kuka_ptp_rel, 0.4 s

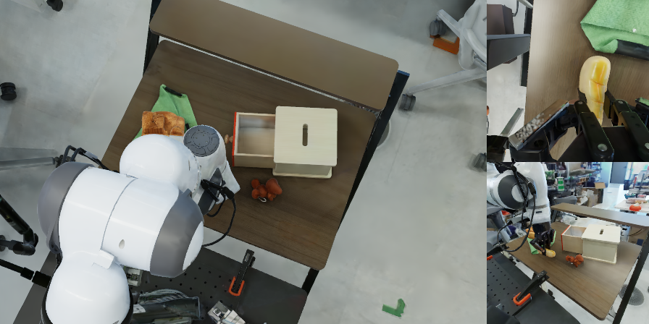R joints 7 35 -2 -135 -1 171 81, 481 45 39, 0 1 -100, 97 26 0, 26. Camera 173 -187 1412, 28 13 -95, 43 -90 0

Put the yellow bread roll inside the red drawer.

PTP_REL {A1 0.02, A2 0.04, A3 -0.04, A4 0.06, A5 0.18, A6 0.01, A7 -0.18}
GRIP(25.7)
